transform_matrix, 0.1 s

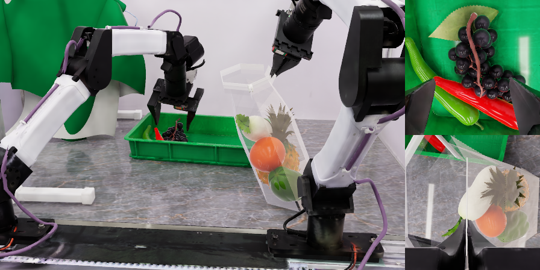R 231 -217 281, 67 31 -67, 9 -94 -34, 1. L 483 39 75, 47 6 -88, -12 -98 -13, 83. Camera -733 -149 489, 93 8 -35, 9 -100 0
right matrix: 0.737 0.092 0.670 0.231 -0.166 -0.935 0.312 -0.217 0.655 -0.341 -0.674 0.281; gripper: 0.001
left matrix: 0.873 -0.124 0.472 0.483 -0.170 -0.984 0.057 0.039 0.458 -0.130 -0.880 0.075; gripper: 0.083

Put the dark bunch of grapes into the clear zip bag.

right matrix: 0.737 0.092 0.670 0.231 -0.166 -0.936 0.312 -0.217 0.655 -0.341 -0.674 0.281; gripper: 0.000
left matrix: 0.883 -0.091 0.460 0.500 -0.121 -0.992 0.036 0.042 0.453 -0.087 -0.887 0.046; gripper: 0.084
